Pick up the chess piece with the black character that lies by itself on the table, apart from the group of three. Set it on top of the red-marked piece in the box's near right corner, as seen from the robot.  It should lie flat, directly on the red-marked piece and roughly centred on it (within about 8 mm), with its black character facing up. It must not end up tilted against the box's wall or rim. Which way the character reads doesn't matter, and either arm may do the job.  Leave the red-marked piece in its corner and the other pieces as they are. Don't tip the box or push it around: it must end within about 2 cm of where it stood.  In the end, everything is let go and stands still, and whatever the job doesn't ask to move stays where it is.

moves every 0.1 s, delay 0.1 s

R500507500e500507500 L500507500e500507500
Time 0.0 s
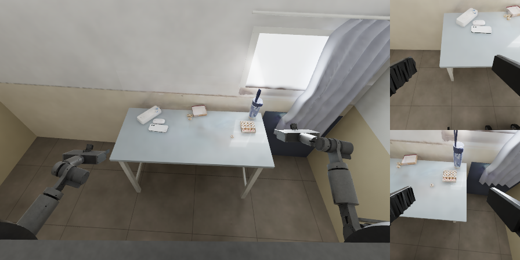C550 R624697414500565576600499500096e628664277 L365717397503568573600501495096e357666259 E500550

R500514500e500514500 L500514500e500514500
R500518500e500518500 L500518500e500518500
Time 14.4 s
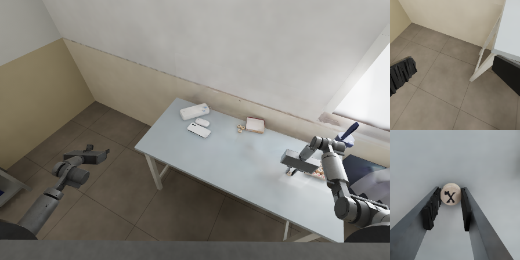C550 R638747374500600500590500457025e626657295 L365718397503568573600501495096e357666259 E500550

hold
R500500500500500500506
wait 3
R500496500
R500491500
R500483500
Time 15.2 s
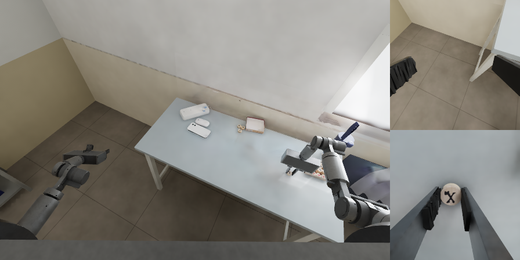C550 R638745374500600500590500457025e626657295 L365718397503568573600501495096e357666259 E500550

R500476500
R511472500
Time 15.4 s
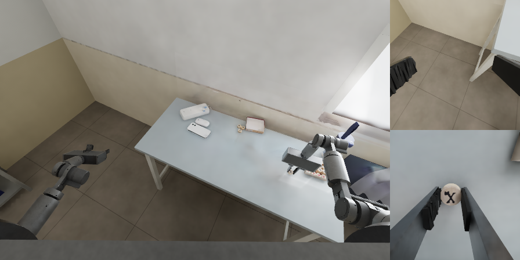C550 R638741374500600500590500457025e626657295 L365718397503568573600501495096e357666259 E500550

R522469499
R539482497
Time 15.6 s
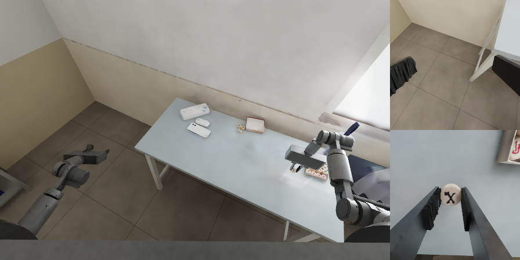C550 R641734373500600499590500457025e628657294 L365718397503568573600501495096e357666259 E500550

R552495495
R556499493
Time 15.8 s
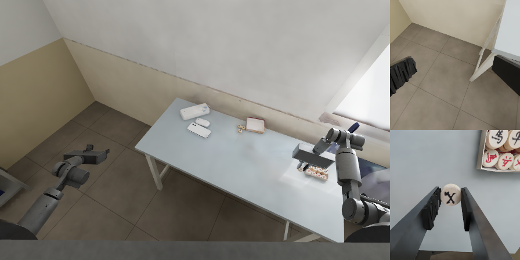C550 R650731372500600500590500457025e634656294 L365718397503568573600501495096e357666259 E500550

R556500493
R552502494
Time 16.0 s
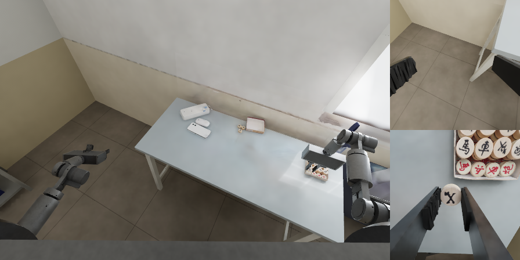C550 R662731371500600500590500457025e640655293 L365718397503568573600501495096e357666259 E500550

R546503495
R536506496
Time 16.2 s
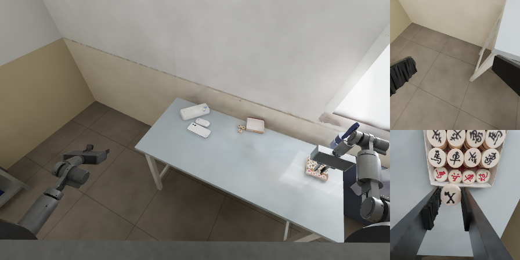C550 R673732369500600500590500457025e646653293 L365718397503568573600501495096e357666260 E500550

R528508497
R519506498
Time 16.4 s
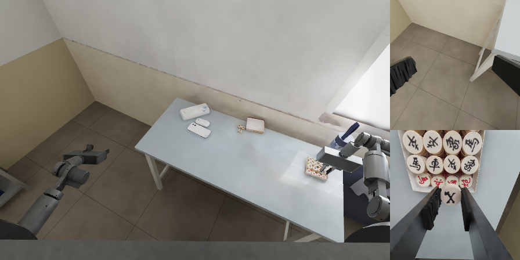C550 R680733368500600500590500457025e651651294 L365718397503568573600501495096e357666259 E500550

R512504499
R505502499
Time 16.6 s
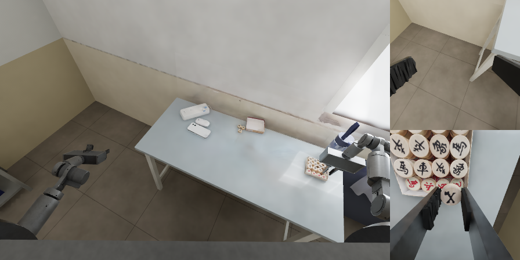C550 R684735368500600500590500457025e653650294 L365718397503568573600501495096e357666259 E500550

hold
hold
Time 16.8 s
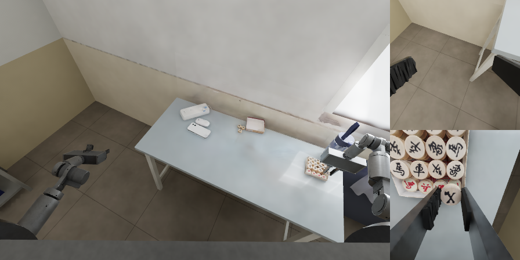C550 R685735368500600500590500456025e653650294 L365718397503568573600501495096e357666259 E500550

hold
R500504499
R501508498
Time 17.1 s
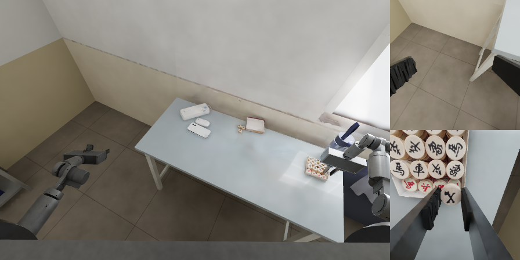C550 R685735368500600500590500456025e653650294 L365718397503568573600501495096e357666259 E500550

R501509498
R501509499500501500500
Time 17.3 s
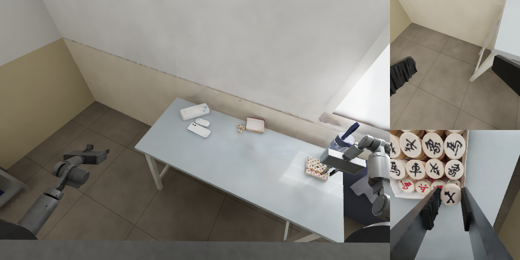C550 R685737367500600500590500457025e653650294 L365718397503568573600501495096e357666259 E500550

R500508499
R500507500
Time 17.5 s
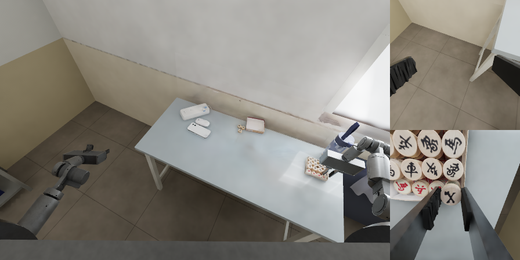C550 R685739367500600500590500456025e653650294 L365718397503568573600501495096e357666259 E500550

R500506500
R500505500
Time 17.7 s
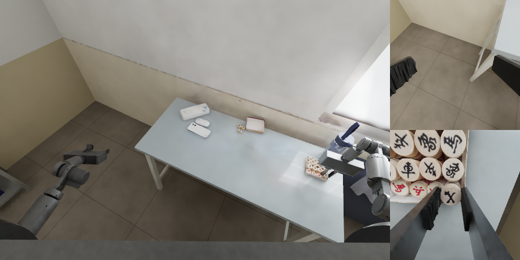C550 R685740367500600500590500456025e653650294 L365718397503568573600501495096e357666259 E500550

R500504500
R500503500
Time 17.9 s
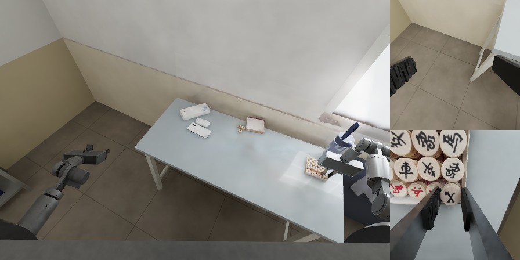C550 R685741367500600500590500456025e653650295 L365718397503568573600501495096e357666259 E500550

R500503500
hold
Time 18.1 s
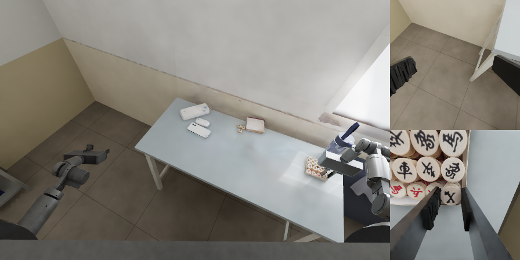C550 R685742367500600500590500456025e653650295 L365718397503568573600501495096e357666259 E500550

hold
hold
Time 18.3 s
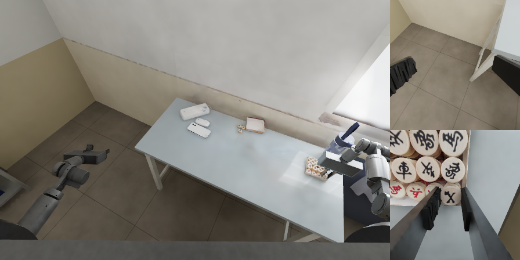C550 R685742367500600500590500456025e653650295 L365718397503568573600501495096e357666259 E500550

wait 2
R500500500500500500514
R500500500500500500509
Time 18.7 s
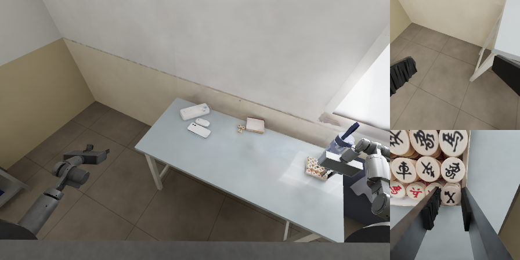C550 R685742367500600500590500456030e653650295 L365718397503568573600501495096e357666259 E500550

hold
hold
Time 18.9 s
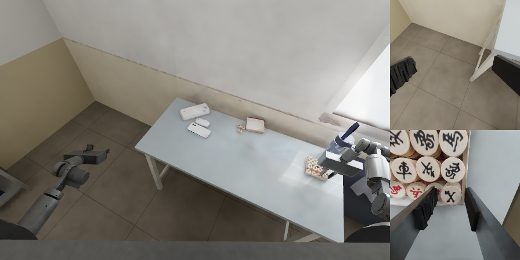C550 R685742367500600500590500456035e653650295 L365718397503568573600501495096e357666259 E500550

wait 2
R500495500
R500489500
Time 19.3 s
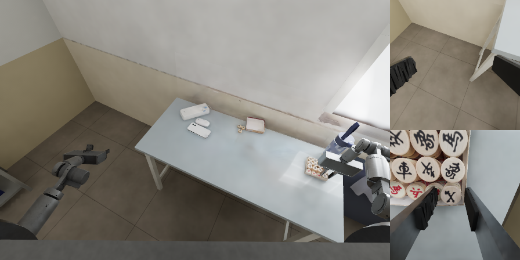C550 R685741367500600500590500456035e653650295 L365718397503568573600501495096e357666259 E500550

R500479500500500500508
R500471500500501500508
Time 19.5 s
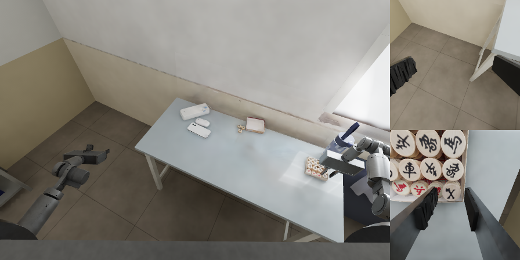C550 R685738367500600500590500456038e653650294 L365718397503568573600501495096e357666259 E500550

R501471500501501500510
R501473500501500500508
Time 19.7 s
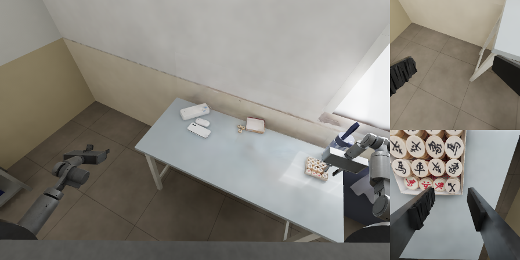C550 R685731367500600500590500456045e654650293 L365718397503568573600501495096e357666259 E500550

R501481500
R500488501
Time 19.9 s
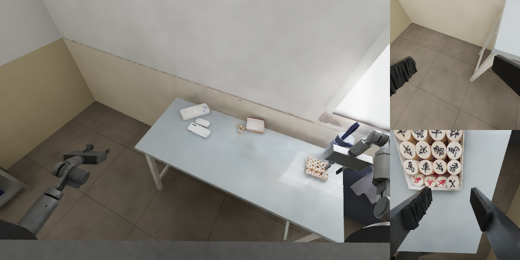C550 R685726367500600500590500456050e654650292 L365718397503568573600501495096e357666259 E500550

R500494500
hold
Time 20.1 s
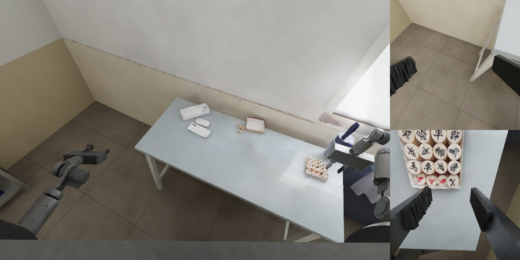C550 R685724367500600500590500456050e654650292 L365718397503568573600501495096e357666259 E500550

hold
hold
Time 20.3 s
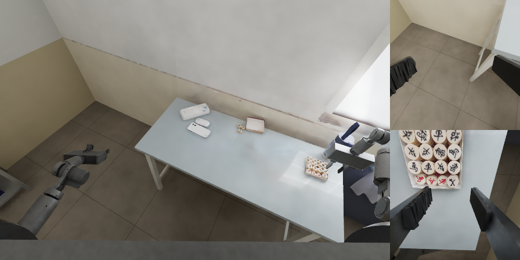C550 R685723367500600500590500456050e654650292 L365718397503568573600501495096e357666259 E500550

hold
hold
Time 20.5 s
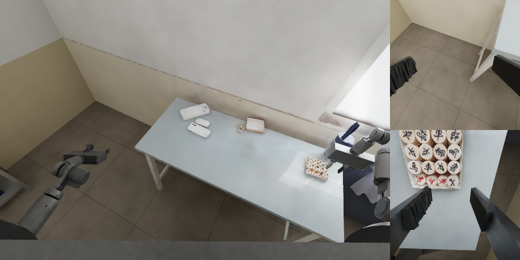C550 R685723367500600500590500456050e654650292 L365718397503568573600501495096e357666259 E500550

hold
hold
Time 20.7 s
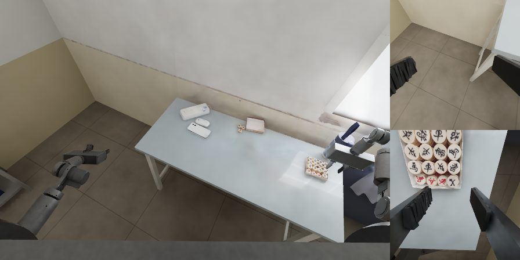C550 R685723367500600500590500456050e654650292 L365718397503568573600501495096e357666259 E500550

hold
hold
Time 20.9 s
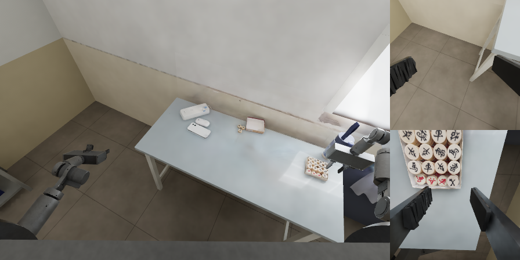C550 R685723367500600500590500456050e654650292 L365718397503568573600501495096e357666259 E500550

hold
hold
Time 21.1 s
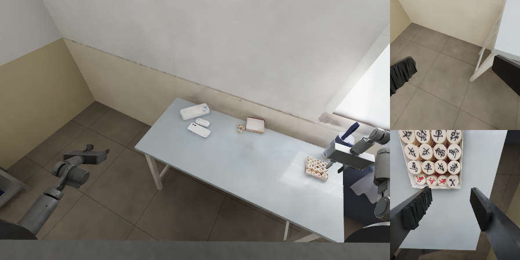C550 R685723367500600500590500456050e654650292 L365718397503568573600501495096e357666259 E500550

hold
hold
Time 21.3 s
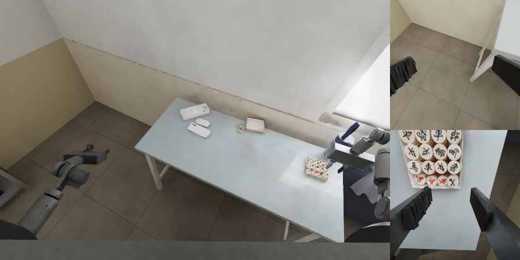C550 R685723367500600500590500456050e654650292 L365718397503568573600501495096e357666259 E500550

done
